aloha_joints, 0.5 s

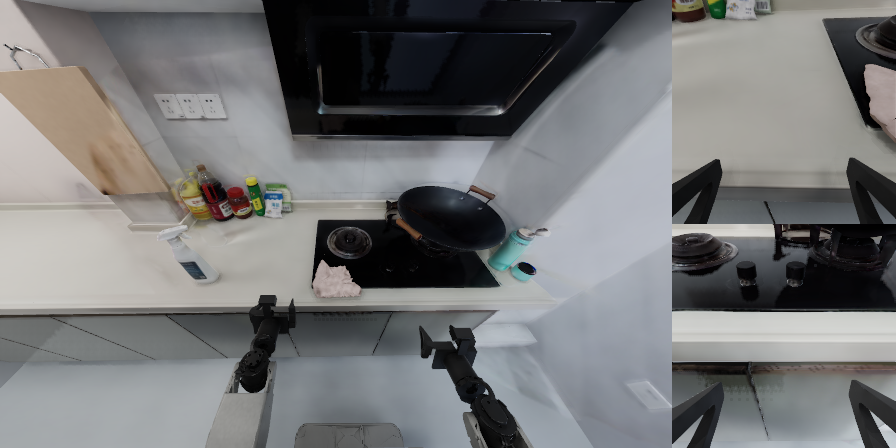R joints 44 -3 -3 133 -4 -20 0, 362 -244 62, 93 0 -37, 0 -100 0, 89. L joints -30 4 3 -125 4 26 -1, 449 253 57, 93 2 -37, 1 -100 -2, 89. Torso joints -214. Base. Camera 155 62 679, 74 0 -67, 0 -100 0
[-0.531, 0.073, 0.050, -2.182, 0.066, 0.457, -0.011, 0.99, 0.775, -0.060, -0.055, 2.315, -0.074, -0.347, 0.005, 0.99, -0.214, 0.000, 0.000, 0.000]

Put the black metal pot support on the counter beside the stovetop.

[-0.531, 0.073, 0.050, -2.182, 0.066, 0.457, -0.011, 1.00, 0.775, -0.060, -0.055, 2.315, -0.074, -0.347, 0.005, 0.99, -0.179, 0.000, 0.000, 0.000]
